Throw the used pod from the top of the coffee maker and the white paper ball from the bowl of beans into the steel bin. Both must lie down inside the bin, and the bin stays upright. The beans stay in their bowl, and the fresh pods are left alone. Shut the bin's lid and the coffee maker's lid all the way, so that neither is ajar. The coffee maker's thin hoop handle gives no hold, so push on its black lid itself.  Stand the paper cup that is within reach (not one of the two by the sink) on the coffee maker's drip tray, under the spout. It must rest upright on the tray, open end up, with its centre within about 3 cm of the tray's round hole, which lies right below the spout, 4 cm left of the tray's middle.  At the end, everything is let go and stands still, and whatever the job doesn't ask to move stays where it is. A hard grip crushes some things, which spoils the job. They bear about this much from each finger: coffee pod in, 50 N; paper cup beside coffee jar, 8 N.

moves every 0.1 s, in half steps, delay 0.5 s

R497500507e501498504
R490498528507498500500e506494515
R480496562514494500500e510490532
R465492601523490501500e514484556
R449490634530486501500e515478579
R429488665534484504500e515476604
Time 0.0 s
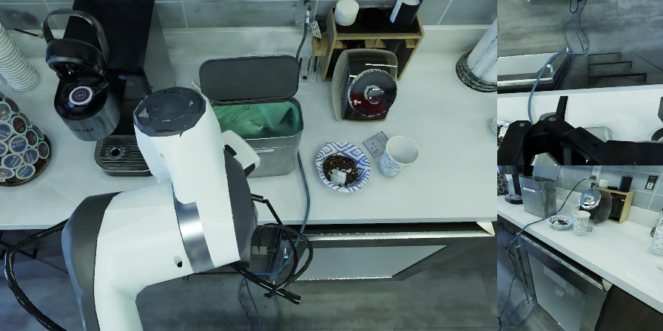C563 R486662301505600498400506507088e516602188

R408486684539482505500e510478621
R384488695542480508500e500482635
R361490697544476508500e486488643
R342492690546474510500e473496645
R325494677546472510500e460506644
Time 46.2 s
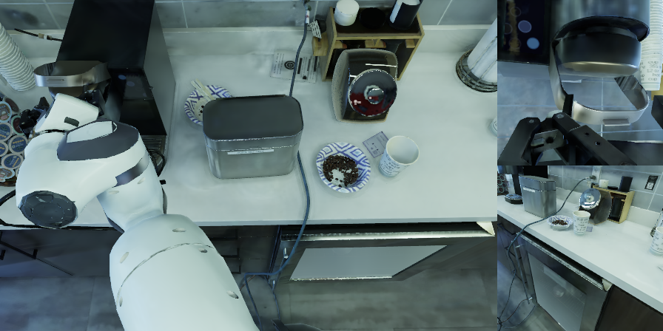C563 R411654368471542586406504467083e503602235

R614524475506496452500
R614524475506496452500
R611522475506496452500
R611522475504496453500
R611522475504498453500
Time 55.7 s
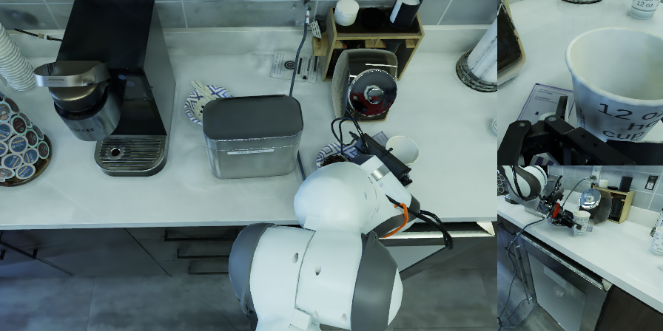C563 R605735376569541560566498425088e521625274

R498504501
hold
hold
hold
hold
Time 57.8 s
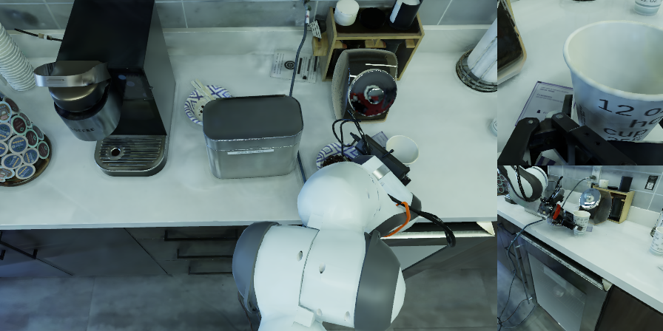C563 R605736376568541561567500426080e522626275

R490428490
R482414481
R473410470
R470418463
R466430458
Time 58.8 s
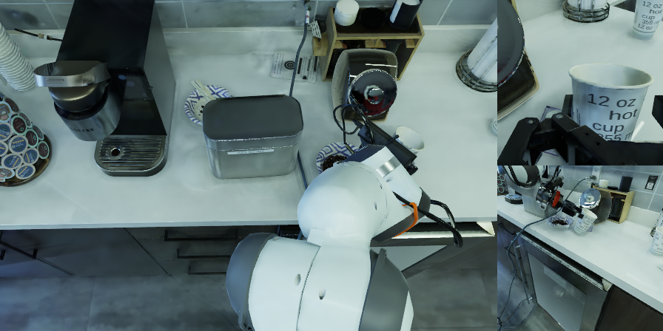C563 R604720377568540562568498427080e520618268

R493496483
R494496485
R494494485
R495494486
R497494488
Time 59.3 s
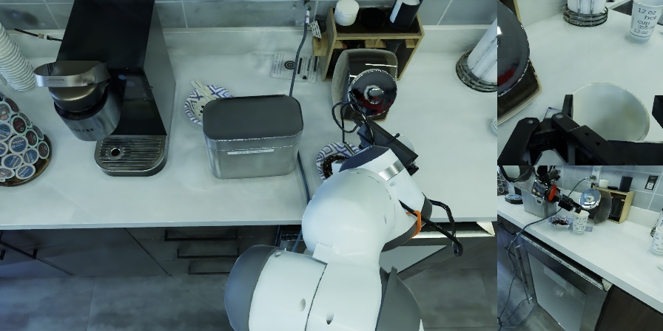C563 R601716374568540562568499427080e520614262

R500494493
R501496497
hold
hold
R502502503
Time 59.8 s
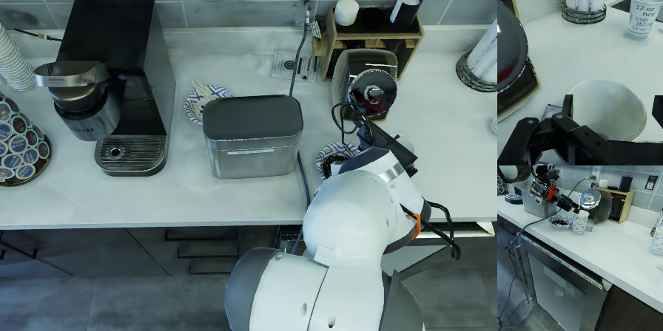C563 R601716373568541561567499426080e520613261

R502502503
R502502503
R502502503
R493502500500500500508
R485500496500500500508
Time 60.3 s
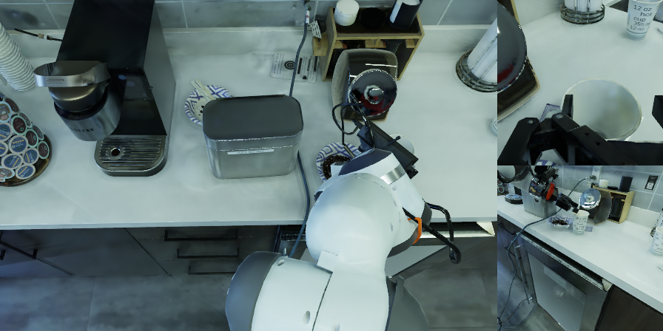C563 R600715372568541561567500426080e521612260

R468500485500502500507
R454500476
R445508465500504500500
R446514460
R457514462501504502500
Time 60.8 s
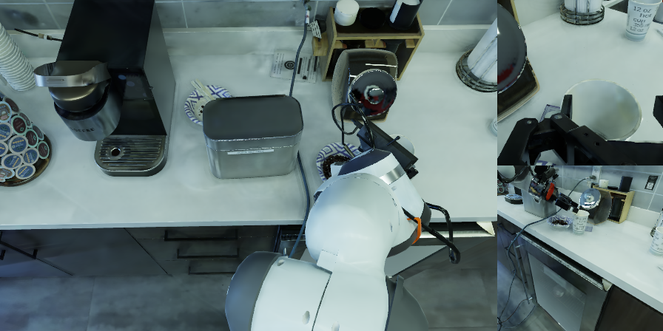C563 R600715372568541561567500426085e520612260

R466516465
R476516473501504502500
R480514477
R482512484
R484510487
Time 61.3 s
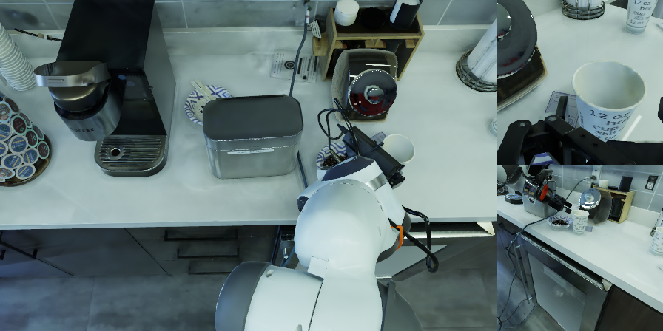C563 R592717369569541560566499424088e518611257

R487506492
R488506493
R487506495505504504500
R486508493505504504500
R488506496505502504500
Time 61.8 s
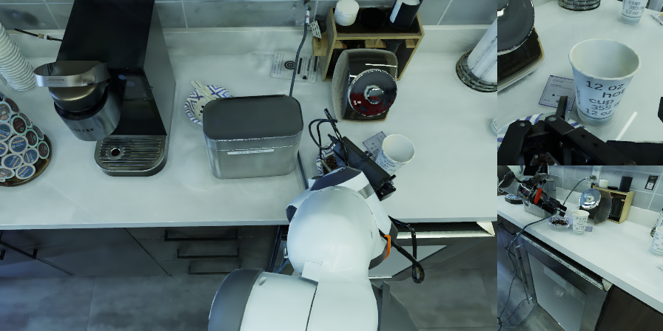C563 R588722364570541558564498423088e517610256

R490502500
R494498502
R497496502
R495496503507502503500
R495496503507502503500
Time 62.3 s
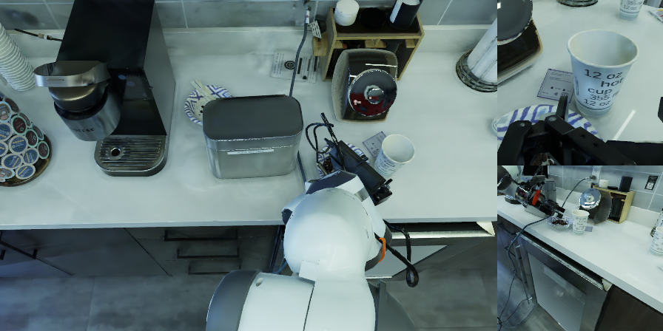C563 R586724362571541557564497423088e516610256

R497498502
R498498501
hold
hold
hold
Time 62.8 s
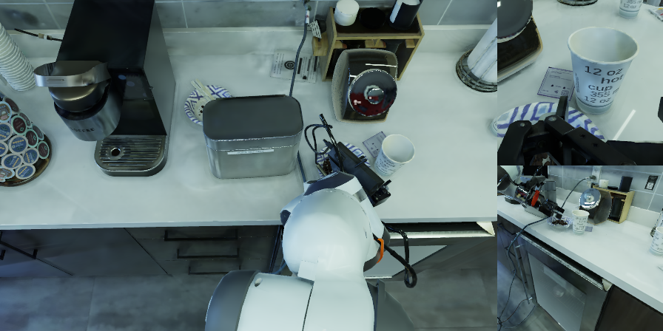C563 R586724362571541557563498423088e516610256

hold
hold
R506508505
R511514512
R522532526
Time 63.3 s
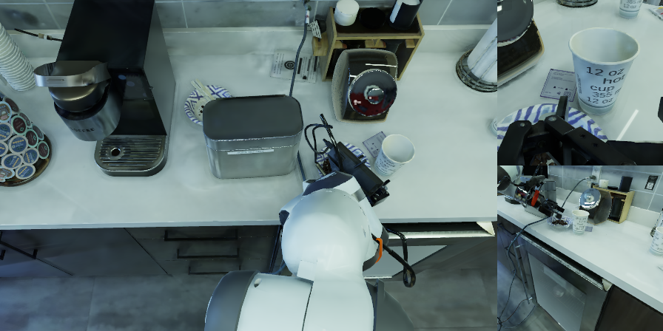C563 R585724362571540557563500422088e516610256

R534550542
R544560554
R547566562
R546562563496496501500
R544554562494496502500
R539546558494496502500
R536538553497496502500
R529536546497496502500
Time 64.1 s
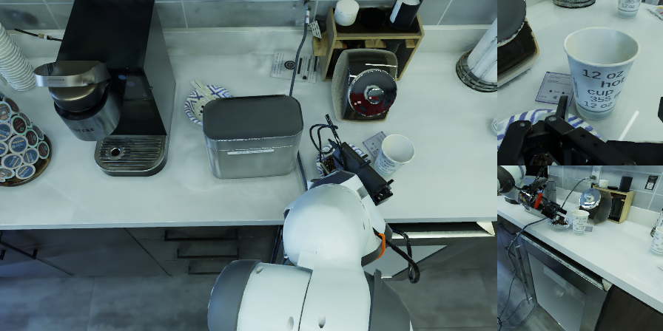C563 R590727364572539557562501421088e516613260

R518532536497494502500
R514530531495494503500
R512530528495496503500
R515528529495496503500
R516528528495496503500
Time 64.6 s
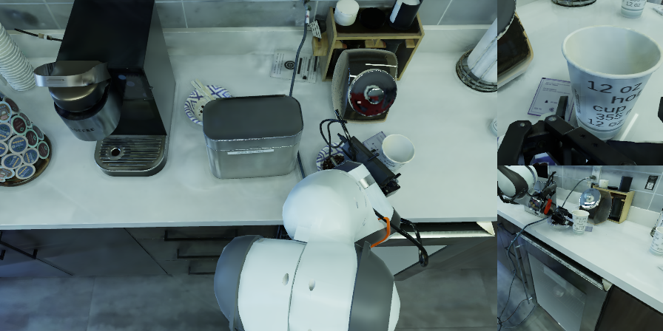C563 R597732371573539557561500421088e517620269

R512528525495496503500
R510528522495496503500
R509528520495496503500
R505526518495496503500
R502526518497496502500
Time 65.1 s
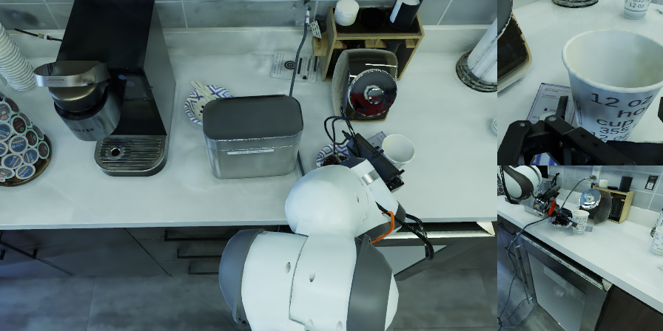C563 R600733374572539557562500421088e518622272

R500526517497496502500
R499526516497496502500
R499524516495496503500
R500524514497496502500
R502520513
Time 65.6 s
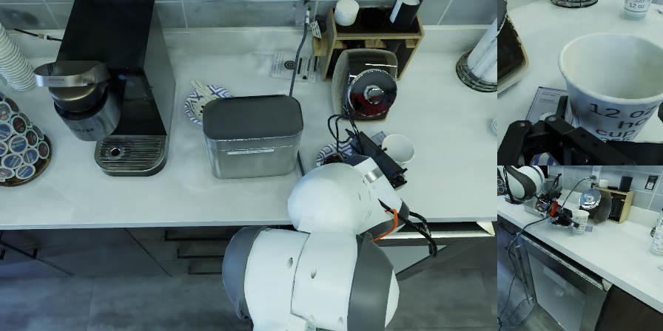C563 R603733375572539557562500421088e519624273

R502516511
R500510507
R499504503
hold
R499496498
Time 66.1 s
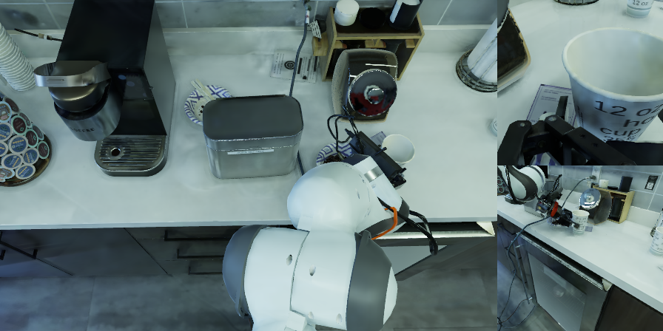C563 R602735376572540557563500422088e519625274

R501494497
R499494496
R499496496500500500492
R499496496500500500492
R499496496500500500493
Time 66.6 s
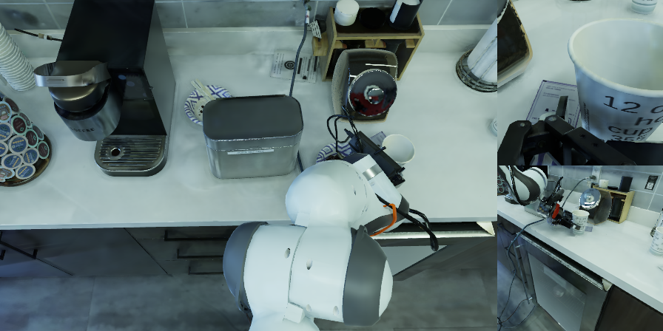C563 R603737378571540558563500423088e519627276

R499496496
R499496496
R499496496
R499496496
R499498496
R499498496
R499500496
R499496498
R500492500
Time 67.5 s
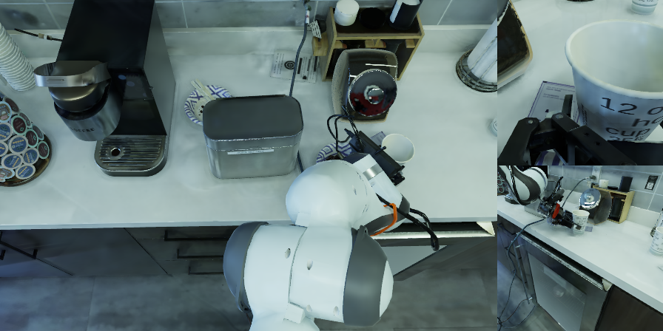C563 R603737378571540558563500423080e519627276

R501478502
R501464502
R499446498
R494432495
R481422486
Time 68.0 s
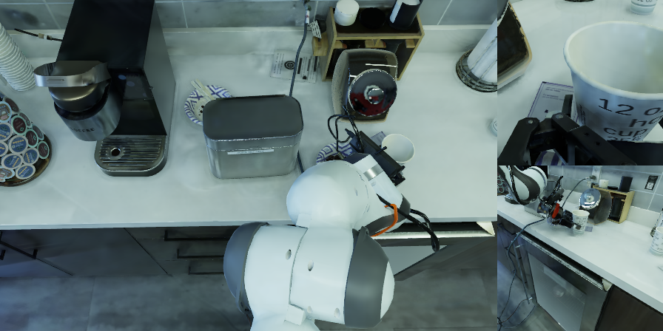C563 R603736377571540558563500423080e519626275

R473416478
R469424475
R469434473
R477454477
R485470481
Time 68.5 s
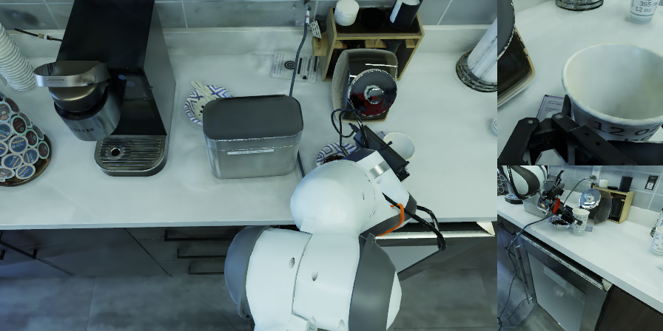C563 R603729378570540559564501423080e519623272

R494484487
R497492492
R501496497
hold
R501496502
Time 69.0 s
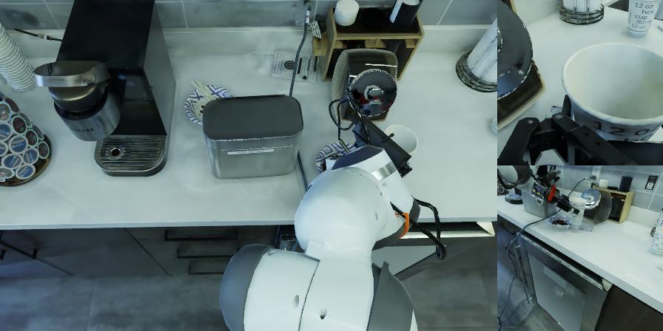C563 R599716375570540559564502423080e519615263

R501496502
R499496503
hold
hold
R503498501
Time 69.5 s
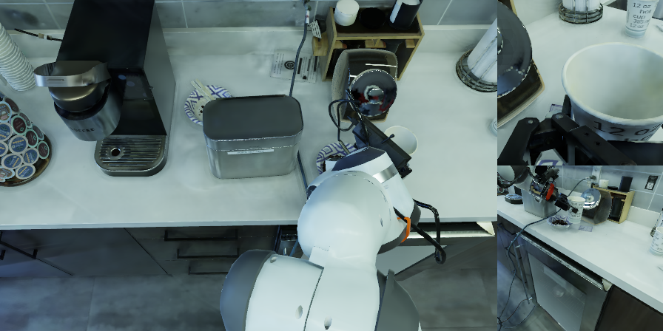C563 R598716373570541559564502423080e519613261

R504500499
hold
hold
hold
hold
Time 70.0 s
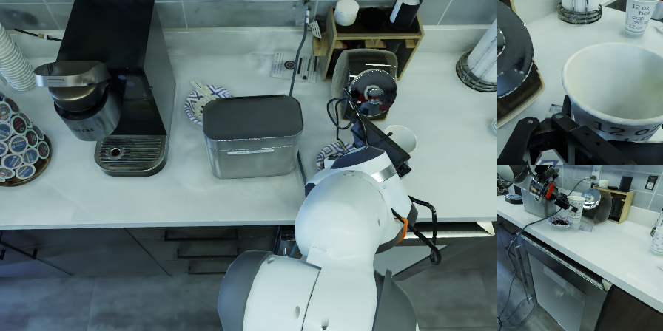C563 R598715374570541558564500423080e519613261

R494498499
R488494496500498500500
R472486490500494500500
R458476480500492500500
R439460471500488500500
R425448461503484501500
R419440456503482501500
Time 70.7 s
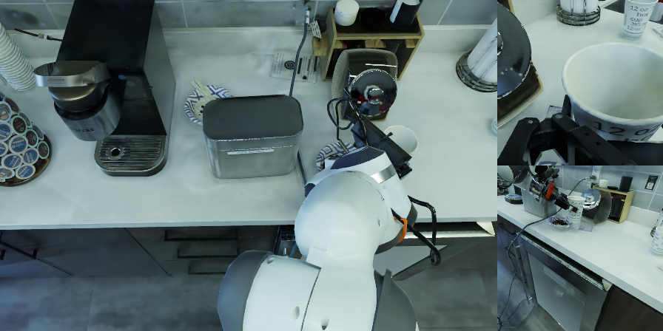C563 R598715373571540558563500423080e518613261

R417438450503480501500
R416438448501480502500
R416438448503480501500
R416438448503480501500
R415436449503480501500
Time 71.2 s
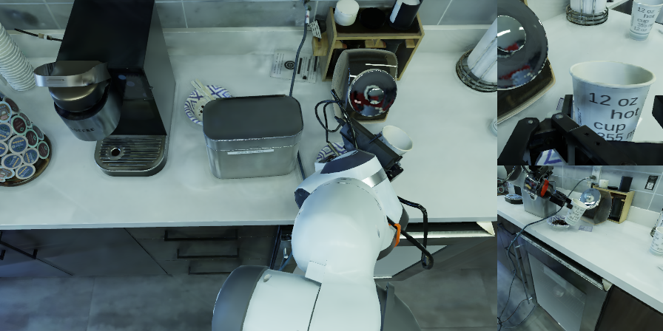C563 R590712372568540561567499426080e518609255

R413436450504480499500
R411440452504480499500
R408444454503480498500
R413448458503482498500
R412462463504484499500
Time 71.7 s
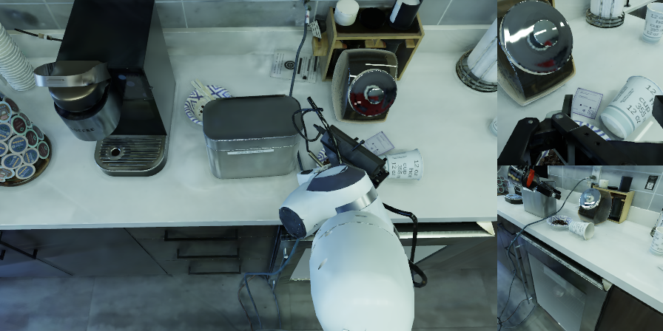C563 R575703365562540568574499433080e523602238

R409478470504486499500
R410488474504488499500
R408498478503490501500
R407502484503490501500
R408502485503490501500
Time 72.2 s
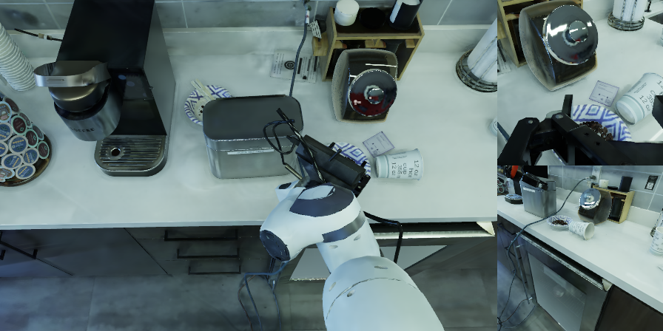C563 R559696358554539574581499442080e530599222

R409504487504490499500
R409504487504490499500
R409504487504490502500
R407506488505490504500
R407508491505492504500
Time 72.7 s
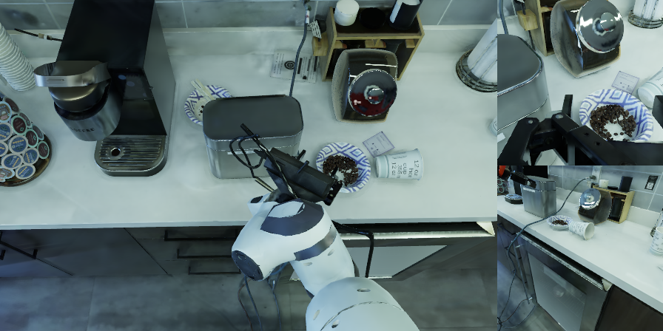C563 R541697354548539579586499448080e531599216

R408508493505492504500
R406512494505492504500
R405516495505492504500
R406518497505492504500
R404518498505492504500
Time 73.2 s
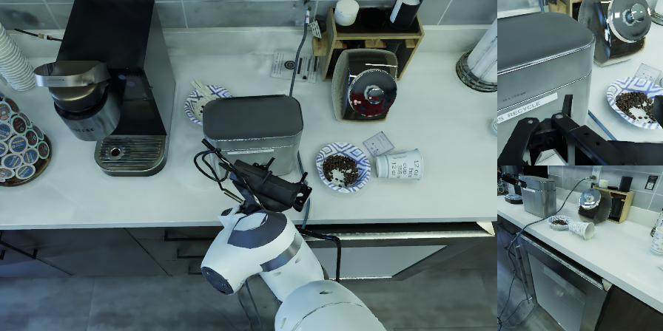C563 R524700351542539582589497455080e529599217

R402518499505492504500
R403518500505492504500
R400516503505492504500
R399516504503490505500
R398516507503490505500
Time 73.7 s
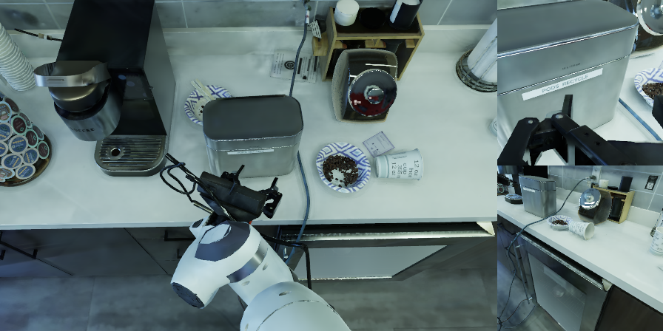C563 R506703349537538585592498461080e525598219

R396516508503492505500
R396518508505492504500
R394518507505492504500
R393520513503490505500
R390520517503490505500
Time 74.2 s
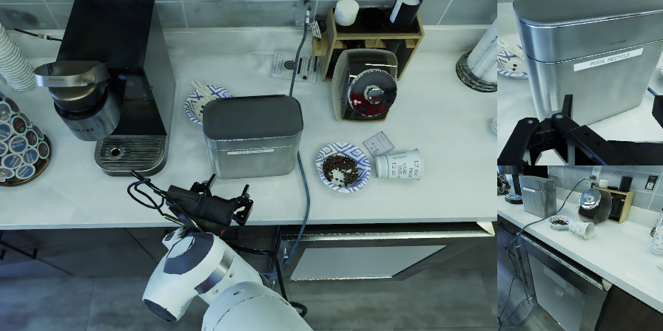C563 R489707345531537587595497468080e519598223

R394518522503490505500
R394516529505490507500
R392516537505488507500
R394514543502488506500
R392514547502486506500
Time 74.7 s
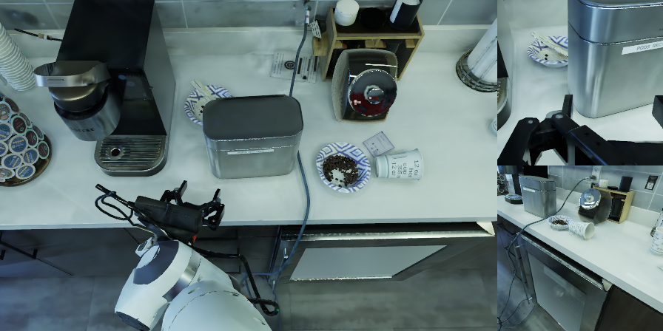C563 R472710343525537590597497474080e511599227

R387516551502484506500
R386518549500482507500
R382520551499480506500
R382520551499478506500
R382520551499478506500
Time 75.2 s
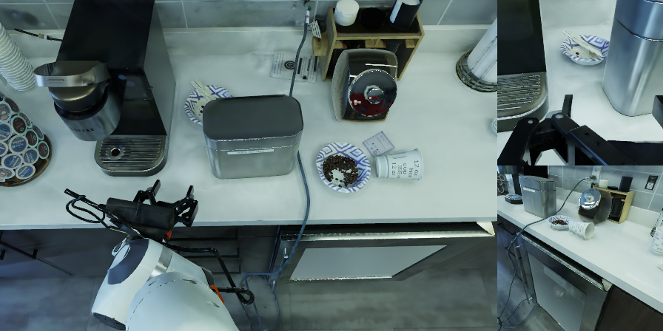C563 R455711346518535592598497482080e503602232

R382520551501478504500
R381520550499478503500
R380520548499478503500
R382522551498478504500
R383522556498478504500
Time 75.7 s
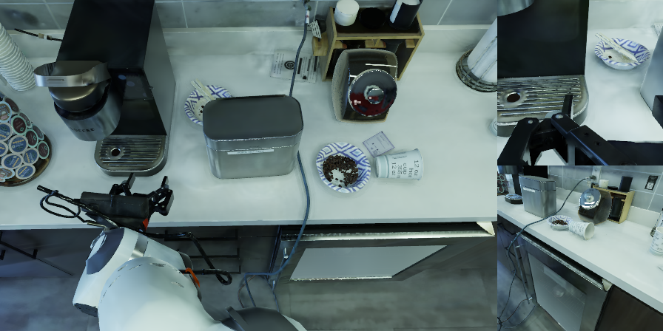C563 R439713352510535593600498490080e494606238

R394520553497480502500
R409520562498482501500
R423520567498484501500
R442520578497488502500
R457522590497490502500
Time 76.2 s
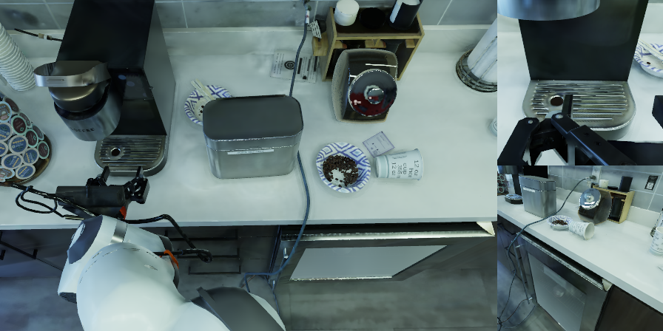C563 R421714359500534594600499501080e486611244

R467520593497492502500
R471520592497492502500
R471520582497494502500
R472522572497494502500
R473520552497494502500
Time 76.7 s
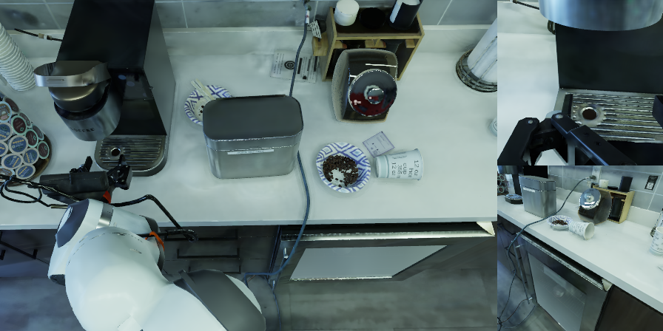C563 R410715368494533594600499507080e480618250

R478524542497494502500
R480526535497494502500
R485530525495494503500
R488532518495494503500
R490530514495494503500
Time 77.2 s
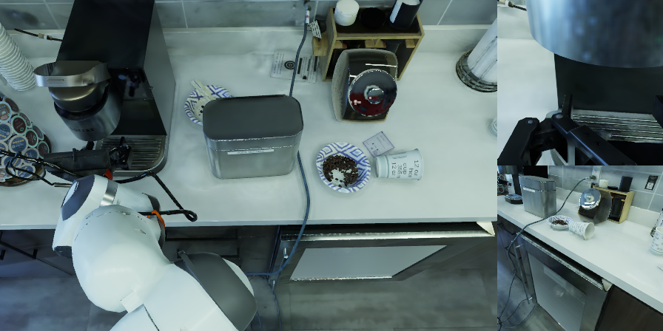C563 R408716381494533594600499507080e478624257

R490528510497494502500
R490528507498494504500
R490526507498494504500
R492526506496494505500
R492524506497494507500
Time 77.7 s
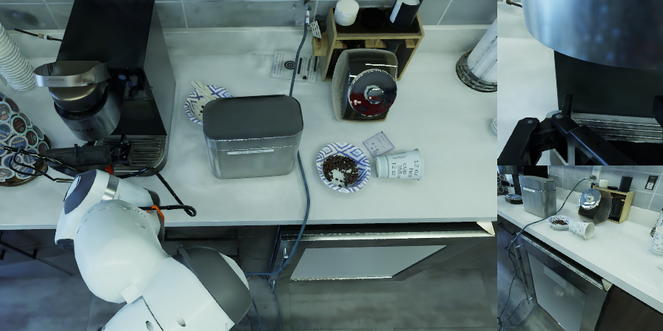C563 R407719384494533594600498507080e476627259

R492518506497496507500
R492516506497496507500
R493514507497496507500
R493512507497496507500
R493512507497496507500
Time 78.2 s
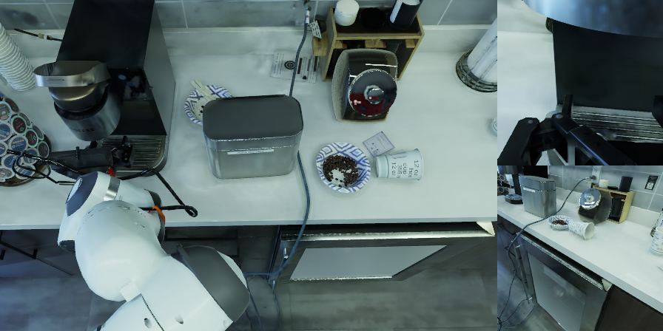C563 R407722384493534594600497508080e476628260

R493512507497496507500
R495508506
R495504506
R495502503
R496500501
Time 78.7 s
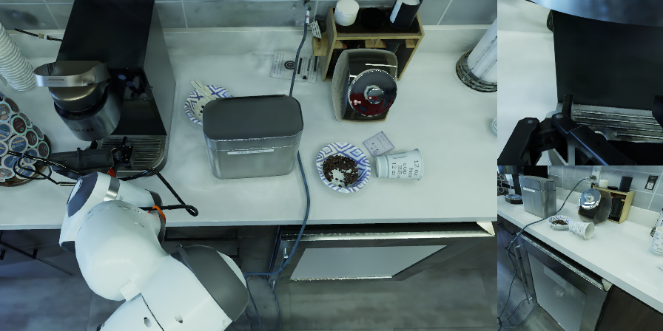C563 R407723384493534594600498509080e475629260

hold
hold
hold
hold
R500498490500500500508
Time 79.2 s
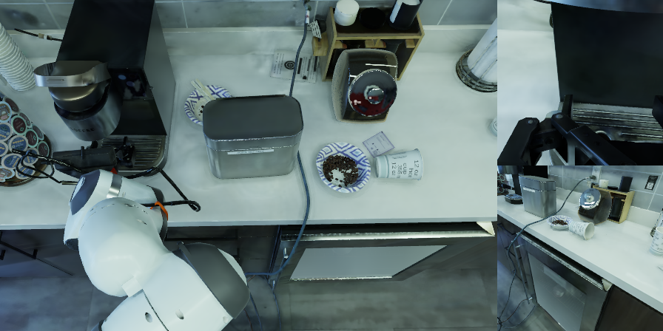C563 R407724385490534593599500510080e476630261

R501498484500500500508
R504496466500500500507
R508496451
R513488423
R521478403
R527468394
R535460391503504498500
